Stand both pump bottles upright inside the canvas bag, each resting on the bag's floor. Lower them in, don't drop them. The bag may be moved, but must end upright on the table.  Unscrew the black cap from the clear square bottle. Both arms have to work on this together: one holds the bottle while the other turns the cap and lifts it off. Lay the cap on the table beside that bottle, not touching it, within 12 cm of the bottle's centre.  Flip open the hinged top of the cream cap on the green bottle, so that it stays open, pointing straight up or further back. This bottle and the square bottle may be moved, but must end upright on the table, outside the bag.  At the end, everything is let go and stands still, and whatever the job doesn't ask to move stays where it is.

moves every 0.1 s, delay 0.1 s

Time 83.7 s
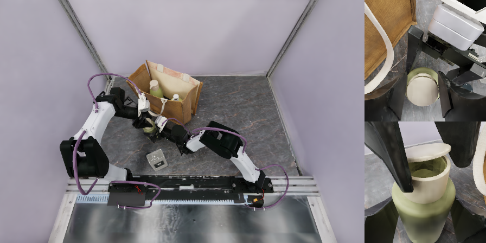C561 R445696349409494542542500591069 L454678348582556509512499401046

R502513499498500496490 L500500498500500500495
R502513499498500496490 L500499499500500500495
R502513499498500496490 L500499499500500500508
R502513499498500496490 L498496498
R502513499498500496490 L496492498
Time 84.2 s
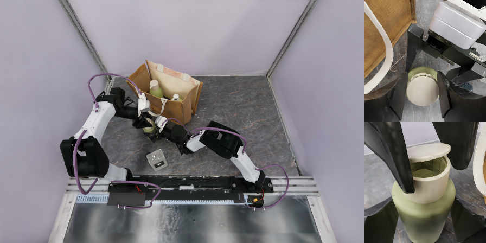C561 R445696349409494542542500591069 L454678348582556509512499401045

R502512499498500496490 L492489498
R502512499498500496490 L489487497
R502513499497500496490 L486486498
R504513500497500496490 L485486498
R505513501497500497490 L483489499
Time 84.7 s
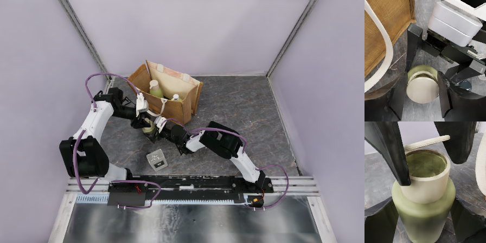C561 R444695349409494541541499591069 L452677347583555509511499401045

R505513501497500497490 L482493498
R505513501497500497490 L482496498
R505513501497500497490 L482498498
R505513501497500497490 L484499498498500503500
R505513501497500497490 L484500498498500503500
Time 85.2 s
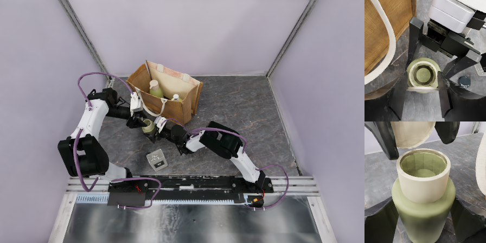C561 R444695349409494541541499591069 L448674347584553510512500401045

R505513501497500497490 L485501498498500503500
R505513501497500497490 L485501498498500504500
R505513501497500497490 L488501498498500504500
R505513501497500497490 L491500499498500504500
R505513501497500497490 L493499499498500503500
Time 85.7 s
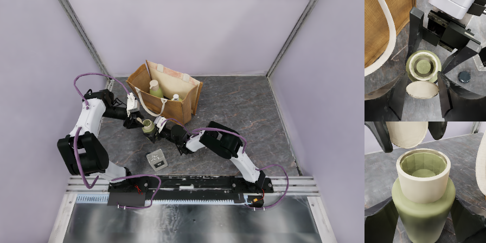C561 R444695349409494541541499591069 L444675347584554510512500401045

R505513501497500497490 L495498499498500503500
R505513501497500497490 L495498499498500503500
R505513501497500497490 L495498499498500503500
R505513501497500497490 L496497499
R505513501497500497490 L497497499
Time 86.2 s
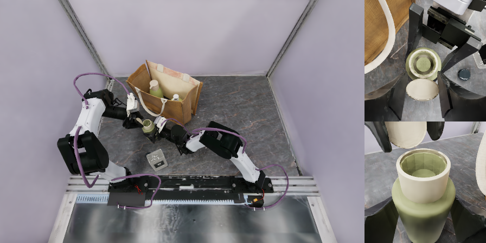C561 R444695349409494541541499591069 L443676347583555509511499401045

R505513501497500497490 L498497500
R505513501497501497490 L499496501
R506513502497501497490 L500496502
R506513502497501497490 L500496502
R506513502497501497490 L501496503
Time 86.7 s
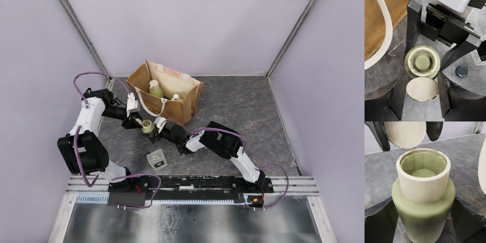C561 R444695348408494540540499592069 L442676346582557507511497401045

R506513502497501497490 L501496503
R506513502497501497514 L501496503502499498527
R506513503497501497500 L501496503502499498527
R506513503497501497500 L502498502502500498521
R504490504501501503492 L506501498
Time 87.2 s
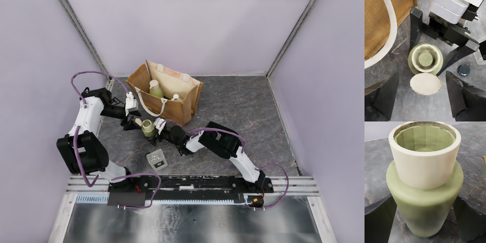C561 R446707347409508540540501592080 L441675347581558510513499401071

R496451508508501513490 L506501498
R492441508509501516492 L506501498
R492442507509501516500 L505501498
R492445506509501515500 L505501498
R493453505508501514500 L504501498
